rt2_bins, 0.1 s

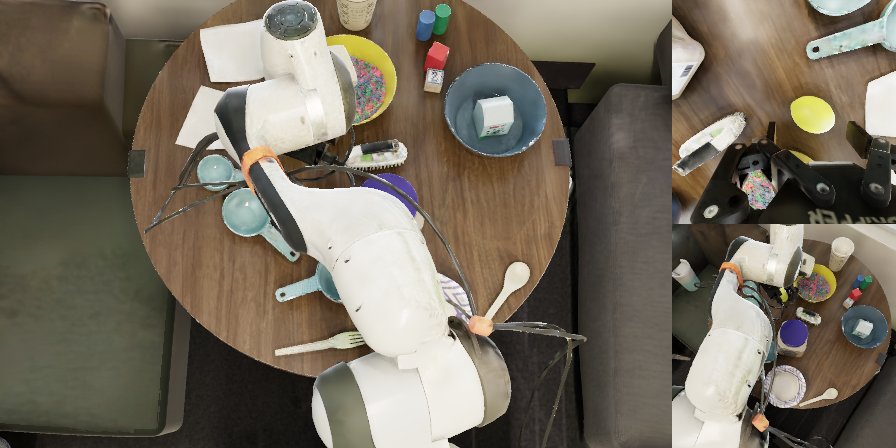R 667 200 63, -1 1 -100, 38 93 1, 80. Camera 147 117 1219, 30 1 -95, 4 -100 0

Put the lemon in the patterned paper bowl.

0 128 129 128 128 128 128 25
